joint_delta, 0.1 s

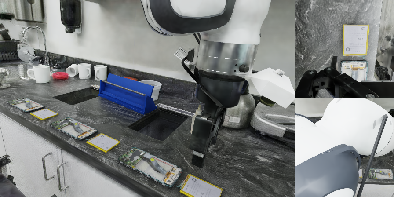R joints -23 8 -27 -129 6 136 -146, 350 -405 100, 0 -1 -100, -100 -2 0, 88. Camera 13 -468 324, 80 49 -34, 55 -83 7

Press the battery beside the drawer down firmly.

R499502500503501497497501
